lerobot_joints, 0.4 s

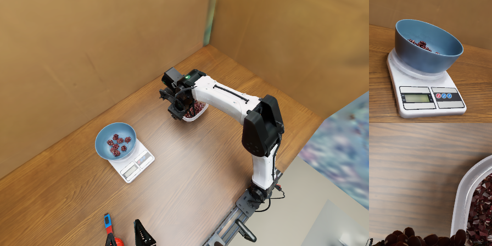R joints 2 116 101 -62 -3 -8, 448 -225 124, 23 5 -97, 19 -98 0, 40. L joints -7 1 1 -4 14 -19, 232 177 181, 93 -36 -9, -31 -88 35, 89. Camera 152 25 766, 33 -33 -88, -68 -73 1
{"right_j1.pos": 2.5, "right_j2.pos": 116.5, "right_j3.pos": 100.7, "right_j4.pos": -62.2, "right_j5.pos": -2.7, "right_j6.pos": -7.9, "right_grip.pos": 45, "left_j1.pos": -7.0, "left_j2.pos": 1.4, "left_j3.pos": 1.1, "left_j4.pos": -4.5, "left_j5.pos": 14.2, "left_j6.pos": -19.4, "left_grip.pos": 100}

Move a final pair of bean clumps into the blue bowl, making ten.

{"right_j1.pos": 8.9, "right_j2.pos": 115.0, "right_j3.pos": 101.5, "right_j4.pos": -59.6, "right_j5.pos": -2.2, "right_j6.pos": -1.6, "right_grip.pos": 42, "left_j1.pos": -7.0, "left_j2.pos": 1.4, "left_j3.pos": 1.1, "left_j4.pos": -4.5, "left_j5.pos": 14.2, "left_j6.pos": -19.4, "left_grip.pos": 100}
